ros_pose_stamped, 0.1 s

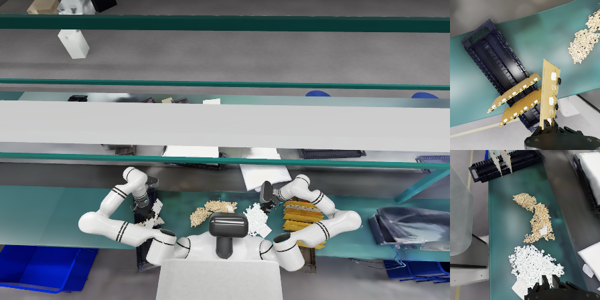R 244 -187 243, 4 34 -94, 99 -13 0, 14. L 162 391 262, -22 6 -97, -28 -96 0, 6. Camera -167 -16 1355, 56 3 -82, 4 -100 -1
right_pose: {position: {x: 0.2438, y: -0.1872, z: 0.2430}, orientation: {x: -0.739, y: -0.650, z: -0.131, w: 0.117}}
right_gripper: {position: 0.0140}
left_pose: {position: {x: 0.1622, y: 0.3907, z: 0.2617}, orientation: {x: -0.984, y: 0.139, z: 0.114, w: 0.016}}
left_gripper: {position: 0.0065}

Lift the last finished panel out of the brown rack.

right_pose: {position: {x: 0.2487, y: -0.2205, z: 0.2371}, orientation: {x: -0.743, y: -0.647, z: -0.128, w: 0.114}}
right_gripper: {position: 0.0134}
left_pose: {position: {x: 0.1645, y: 0.4050, z: 0.2616}, orientation: {x: -0.969, y: 0.216, z: 0.117, w: 0.025}}
left_gripper: {position: 0.0000}
